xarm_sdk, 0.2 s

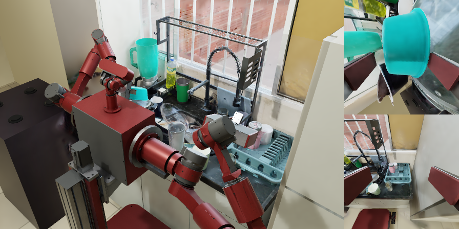R 182 -487 491, 93 2 -37, 2 -100 -1, 92. L 398 338 218, 71 38 -60, -55 -24 -80, 84. Camera -634 -850 1125, 63 53 -56, 64 -76 0
right.set_servo_cartesian([182.1, -486.7, 491.4, -178.3, -68.3, -0.6])
right.set_gripper_position(847)
left.set_servo_cartesian([398.2, 337.5, 218.2, -126.9, 2.2, -63.6])
left.set_gripper_position(781)

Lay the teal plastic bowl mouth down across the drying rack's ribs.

right.set_servo_cartesian([182.0, -486.6, 491.7, -178.4, -68.4, -0.5])
right.set_gripper_position(838)
left.set_servo_cartesian([400.6, 337.8, 218.1, -129.4, 2.3, -63.7])
